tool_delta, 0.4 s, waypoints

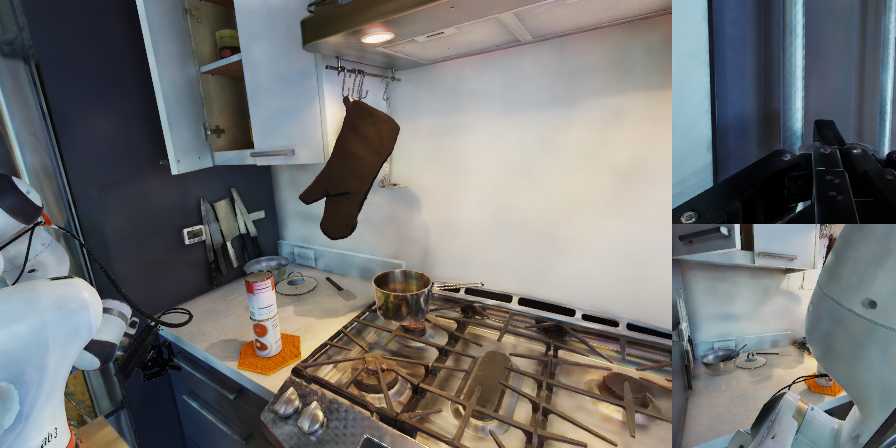R -558 660 894, 57 73 38, -46 67 -59, 0. Camera 563, -2 25 97, 100 8 0

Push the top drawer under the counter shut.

R494492503501498498499
